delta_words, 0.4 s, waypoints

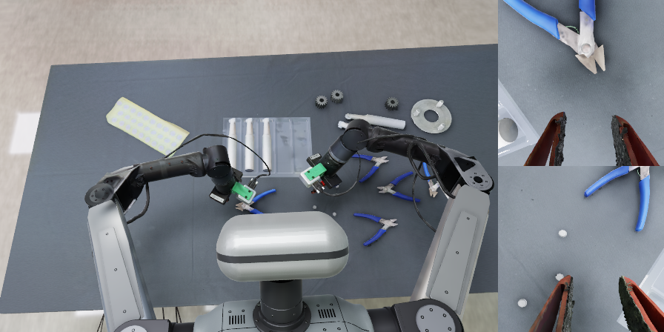R 166 1050 388, -42 86 -28, -56 -1 83, 31. L -82 1093 377, 7 100 -3, -50 1 -87, 31. Camera 1165, -2 92 39, 100 2 0

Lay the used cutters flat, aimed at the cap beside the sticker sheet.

R right 75 up 15 away 3 cw 1 open 1 L right 84 down 22 near 39 tipnear 1 ccw 1 tipright 2 open 1
